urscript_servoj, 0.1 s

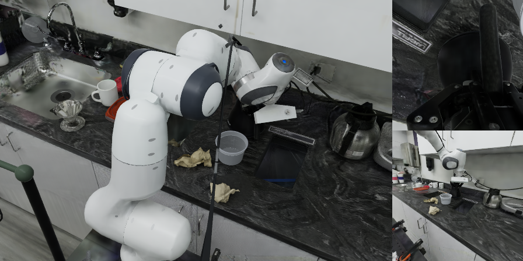R joints 3 15 -12 -118 38 143 -78, 648 -57 129, 31 27 -91, -64 77 1, 20. Camera -344 -322 986, 65 33 -68, 46 -89 0
servoj([0.0486, 0.2572, -0.2157, -2.0543, 0.6556, 2.4969, -1.3653])
rq_move(198)

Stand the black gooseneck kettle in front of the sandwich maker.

servoj([0.0369, 0.1981, -0.2194, -2.0650, 0.6522, 2.4625, -1.3856])
rq_move(254)
